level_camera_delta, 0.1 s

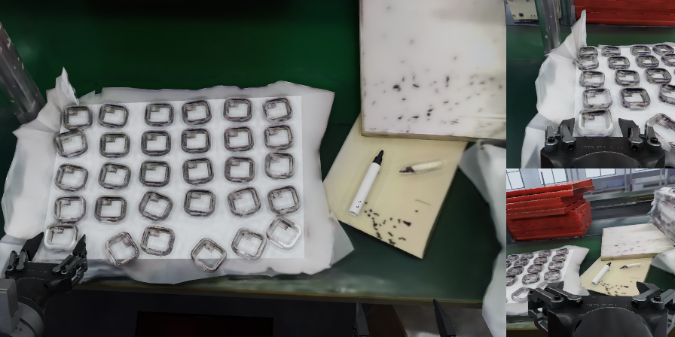R 191 852 222, -7 32 94, 99 14 3, 103. L -295 942 341, 6 57 82, 100 -1 -6, 65. Camera 989, 0 90 44, 100 0 0

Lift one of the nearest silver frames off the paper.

R499488529491507517500 L497501502500500501471
